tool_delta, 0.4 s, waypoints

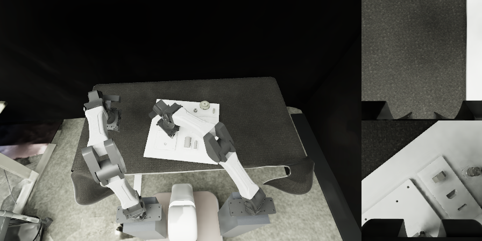R -71 961 528, -21 96 20, 70 0 72, 10. L -343 858 507, 4 93 37, 100 0 -9, 33. Camera 996, -2 84 55, 100 3 0

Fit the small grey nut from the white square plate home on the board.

R487501500500503501490 L500500500500500500499
